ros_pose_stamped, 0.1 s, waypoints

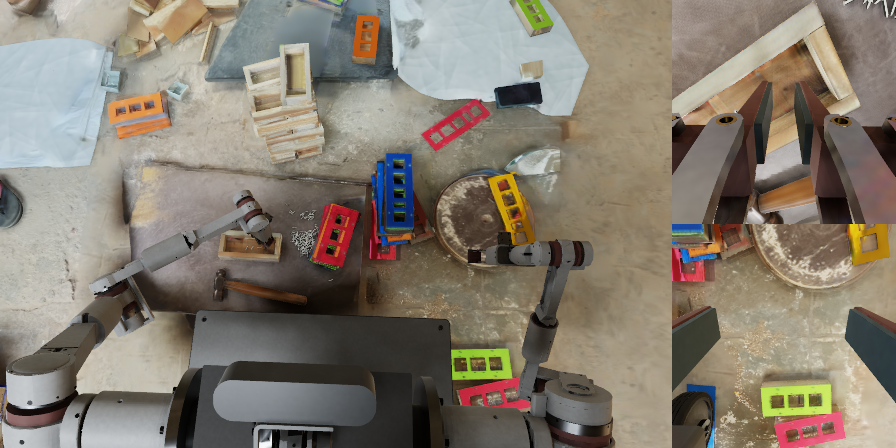R 393 -399 282, 26 0 -97, 0 -100 0, 78. L 484 196 57, -2 -1 -100, -55 -83 2, 16. Camera 36 -44 1443, 35 2 -94, 4 -100 -1
right_pose: {position: {x: 0.3933, y: -0.3989, z: 0.2819}, orientation: {x: 0.991, y: 0.001, z: 0.131, w: 0.001}}
right_gripper: {position: 0.0782}
left_pose: {position: {x: 0.4845, y: 0.1962, z: 0.0573}, orientation: {x: 0.958, y: -0.287, z: -0.006, w: 0.006}}
left_gripper: {position: 0.0155}

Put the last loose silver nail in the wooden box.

right_pose: {position: {x: 0.3934, y: -0.3989, z: 0.2814}, orientation: {x: 0.991, y: 0.000, z: 0.131, w: 0.001}}
left_pose: {position: {x: 0.5004, y: 0.1213, z: 0.0626}, orientation: {x: 0.926, y: -0.379, z: 0.001, w: -0.003}}
left_gripper: {position: 0.0166}
